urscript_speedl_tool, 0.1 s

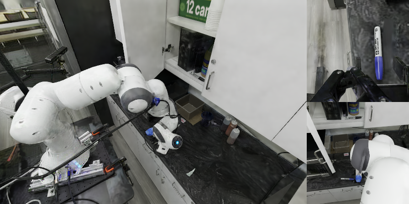R 4 955 668, -34 72 61, 87 0 49, 56. Camera 1036, -1 67 74, 100 1 0

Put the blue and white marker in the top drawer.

speedl(in_tool([-0.015, 0.011, 0.024, -0.02, 0.03, 0.05]), a=5)
rq_move(94)
